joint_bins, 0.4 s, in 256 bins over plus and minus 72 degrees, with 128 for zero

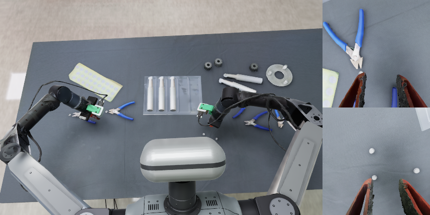R joints 28 138 -64 -9 -80 13, 387 -199 111, -6 13 -99, 87 -48 -11, 27. L joints -28 127 -95 -17 68 90, 468 323 111, -5 -43 -90, -90 41 -14, 31. Camera 28 43 1165, 39 -1 -92, -7 -100 -2

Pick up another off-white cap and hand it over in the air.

123 133 131 117 122 190 81 136 123 143 85 102 131 100
